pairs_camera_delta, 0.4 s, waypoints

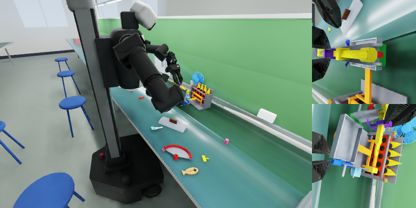R 154 -34 1083, 71 23 67, 59 32 -74, 10. L 195 -169 1174, 29 93 -21, 92 -20 35, 16. Camera 647, 0 -86 -51

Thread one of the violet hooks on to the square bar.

R: position x=+0 y=+0 z=+0 rotation rx=+0.0 ry=+0.1 rz=+0.0 grip=+1 | L: position x=-3 y=-3 z=+6 grip=-16
